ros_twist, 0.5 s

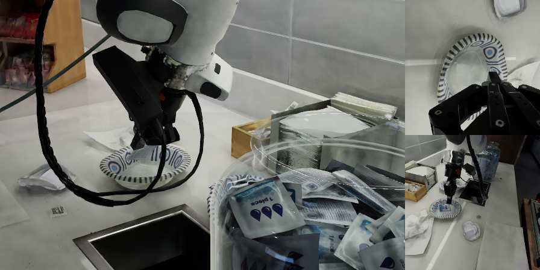R 565 198 74, -11 53 -84, -14 83 54, 1. Camera 228 -569 406, 48 80 -36, 86 -52 0

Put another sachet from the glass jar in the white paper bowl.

twist: {linear: {x: 0.000, y: -0.002, z: -0.013}, angular: {x: 0.00, y: 0.00, z: 0.00}}
gripper: {position: 0.022}
